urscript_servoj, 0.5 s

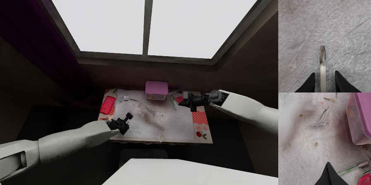R joints -33 -68 71 105 -30 -13 35, 437 -209 192, 12 65 -75, 98 -18 1, 0. L joints 22 54 -79 -104 61 37 -23, 331 160 16, 23 -20 -95, -66 -75 0, 26. Torso joints -170. Base. Head 0 62. Camera 160 60 878, 47 0 -88, 1 -100 1
servoj([-0.5777, -1.1949, 1.2320, 1.8373, -0.5317, -0.2206, 0.6081]) # right
rq_move(255) # right
servoj([0.3778, 0.9370, -1.3837, -1.8174, 1.0656, 0.6496, -0.3999]) # left
rq_move(182) # left
set_torso([-0.170])
set_base([0.000, 0.000, 0.0000])
set_head([-0.0001, 1.0758])

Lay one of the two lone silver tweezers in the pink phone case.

servoj([0.3791, 0.9348, -1.3861, -1.8114, 1.0666, 0.6428, -0.3982]) # left
rq_move(197) # left
set_base([0.000, 0.000, -0.0003])
